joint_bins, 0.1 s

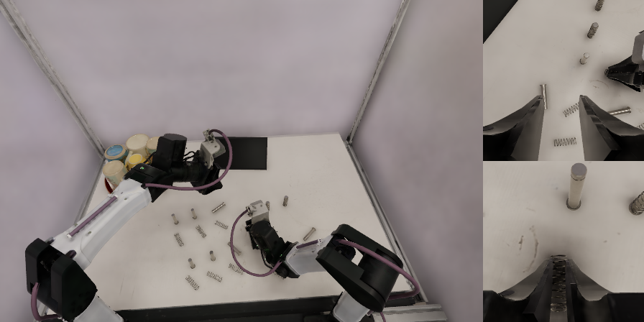R joints 45 94 27 34 23 14, 305 -86 19, 82 28 -49, 32 -95 0, 14. L joints -30 96 88 -27 25 16, 374 24 232, 41 -72 -56, -86 -51 2, 36. Camera -105 -46 859, 66 -1 -75, -5 -100 -3

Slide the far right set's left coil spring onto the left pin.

127 119 134 112 128 130 0 128 128 128 128 128 128 108
